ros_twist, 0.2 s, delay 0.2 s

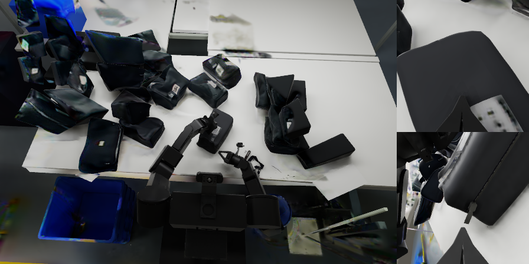R 392 -69 69, 52 81 -26, 26 -44 -86, 0. L 571 -36 94, 49 -60 -64, -79 -61 -3, 0. Camera -149 20 1331, 47 3 -88, 6 -100 -1

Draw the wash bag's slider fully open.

right_twist: {linear: {x: -0.005, y: 0.008, z: 0.011}, angular: {x: -0.41, y: -0.56, z: 0.02}}
right_gripper: {position: 0.000}
left_twist: {linear: {x: 0.000, y: 0.000, z: 0.000}, angular: {x: 0.01, y: 0.00, z: 0.00}}
left_gripper: {position: 0.000}
